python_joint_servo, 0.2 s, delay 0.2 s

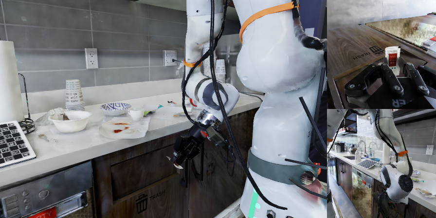R joints -2 26 -23 -146 83 128 -98, 377 -61 -112, 26 60 -75, -2 79 62, 30. Camera -182 486 270, 74 -64 -23, -66 -75 0
arm.servo_j([-0.040, 0.455, -0.401, -2.550, 1.444, 2.236, -1.705])
arm.gripper.move(0.030)

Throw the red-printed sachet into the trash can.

arm.servo_j([-0.175, 0.797, -0.181, -2.379, 2.078, 2.064, -2.072])
arm.gripper.move(0.000)
